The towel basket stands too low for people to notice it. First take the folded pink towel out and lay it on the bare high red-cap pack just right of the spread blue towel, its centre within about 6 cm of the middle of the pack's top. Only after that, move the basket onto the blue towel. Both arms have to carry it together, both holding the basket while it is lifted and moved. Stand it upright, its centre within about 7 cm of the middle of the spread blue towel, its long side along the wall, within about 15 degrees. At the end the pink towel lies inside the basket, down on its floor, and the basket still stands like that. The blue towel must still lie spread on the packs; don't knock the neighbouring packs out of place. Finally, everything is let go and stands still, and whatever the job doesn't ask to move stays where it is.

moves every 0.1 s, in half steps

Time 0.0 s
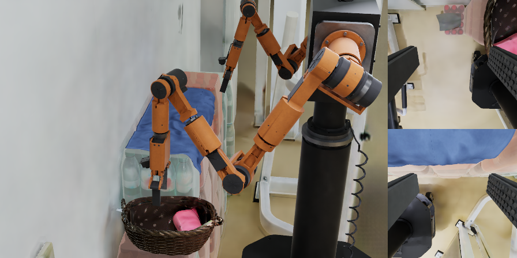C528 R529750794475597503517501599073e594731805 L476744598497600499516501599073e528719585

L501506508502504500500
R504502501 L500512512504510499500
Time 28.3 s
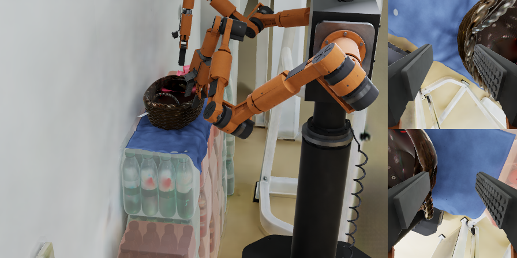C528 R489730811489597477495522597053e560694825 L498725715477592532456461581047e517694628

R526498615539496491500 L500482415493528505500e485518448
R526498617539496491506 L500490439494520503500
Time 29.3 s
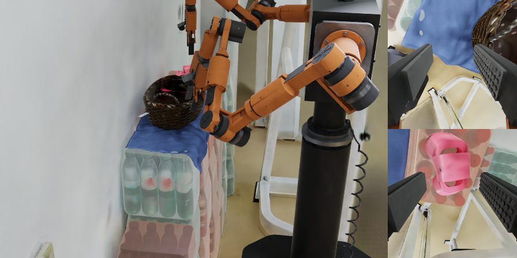C528 R498730847500598518489482598060e563690831 L497722703479593532469463588047e515696620

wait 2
R500516502500498502500
R502532500499494506500
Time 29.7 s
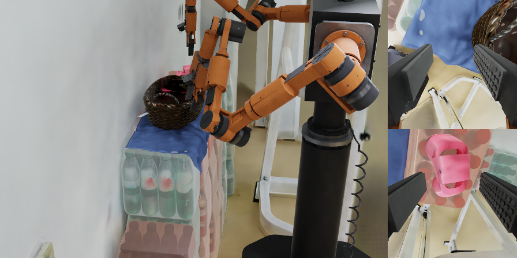C528 R497731847498598518488481598060e564691831 L497722703479593532469463588047e515696620

R502552500498490511506
R500566502496490511506
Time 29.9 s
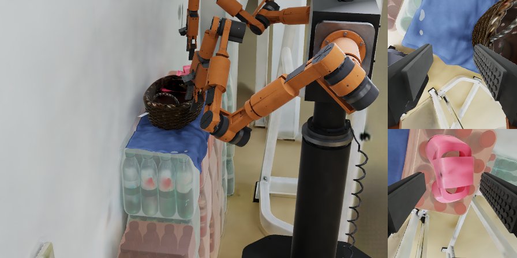C528 R497737847493598517485482597062e568696832 L497722703479593531469463588047e515696620

R500560502497494507505e533548488
R501546504499496504500e519538483
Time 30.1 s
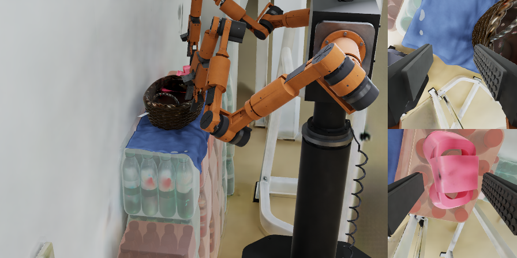C528 R497743847491598516484482597064e572700831 L497722703479593531469463588047e515696620

R500538502
R498532502
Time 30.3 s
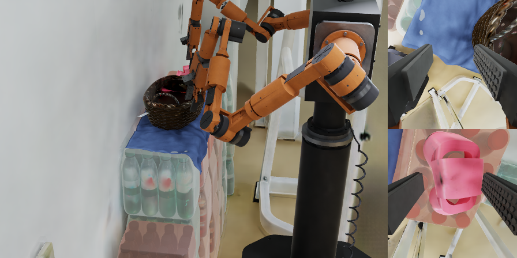C528 R497746848490598516483482597064e573702830 L497722703479593531469463588047e515696621

R498518502500500500460
R500506500500500500460
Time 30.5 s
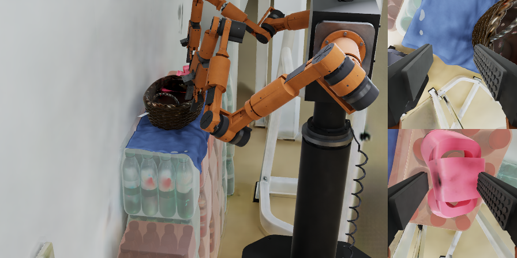C528 R497748848490598516483482597046e573703830 L497722703479593531469463588047e515696621

R500500500500500500460
R500500500500500500464
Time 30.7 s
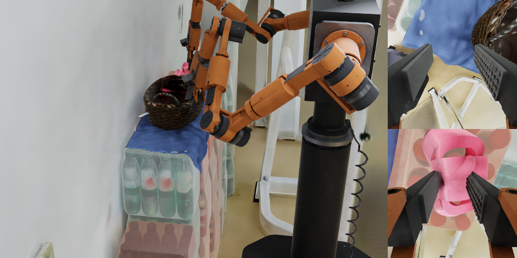C528 R497748848490598516483482597031e573703830 L497722703479593531469463588047e515696621

R500500500500500500469
R500500500500500500469
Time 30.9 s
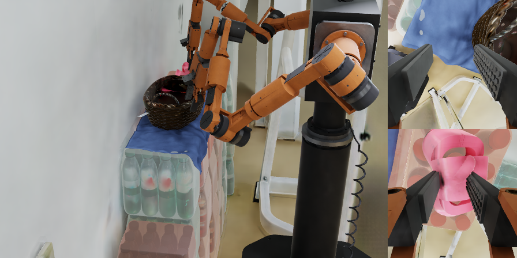C528 R497748848490598516483482597031e573703830 L497722703479593531469463588047e515696621

R500500500500500500469
hold
